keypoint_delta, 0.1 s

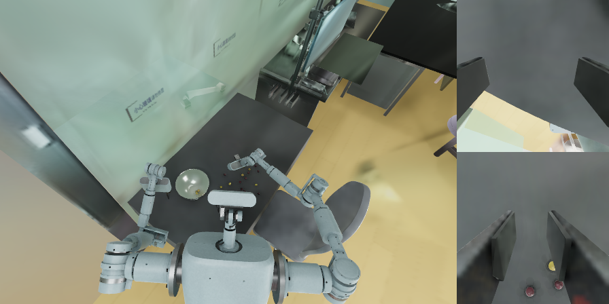R 83 1353 829, -21 86 47, 91 0 41, 31. L -364 1334 591, 0 100 -4, 100 0 -5, 88. Camera 1444, 2 83 56, 100 -3 0

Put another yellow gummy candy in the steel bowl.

R542524529514501507509500496 L500500500496500500505500500
